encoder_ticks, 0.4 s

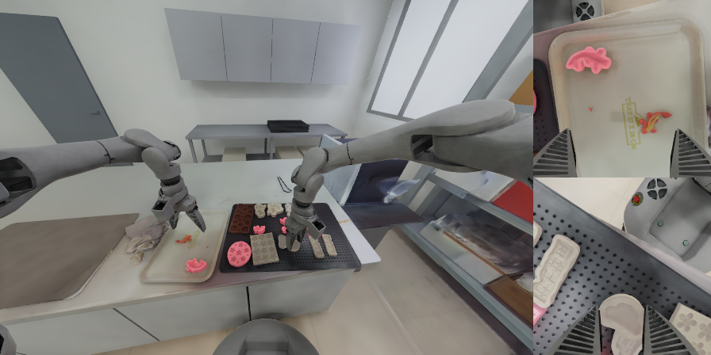R joints 54 -28 -126 -95 -39 53 34, 447 -105 55, 0 0 -100, -60 80 0, 52. L joints -34 67 91 -87 25 -73 -67, 469 346 116, 0 0 -100, 9 100 0, 119. Base. Camera 53 27 644, 84 -1 -54, 1 -100 3
2661,1724,613,970,1609,2651,2437,52,1665,2809,3079,1053,2328,1217,1286,119,0,0,2048

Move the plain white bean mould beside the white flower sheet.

2627,1761,630,938,1524,2655,2404,47,1665,2809,3079,1053,2328,1217,1286,119,0,0,2048
